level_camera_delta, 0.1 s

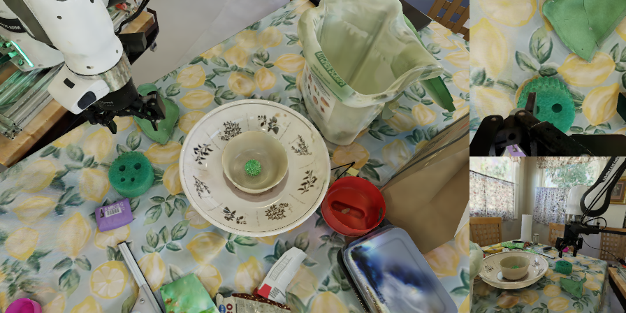R -211 590 361, 2 100 -2, 100 -2 8, 85. Camera 702, 0 89 45, 100 0 0

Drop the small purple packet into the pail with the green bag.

R488514449501491503503
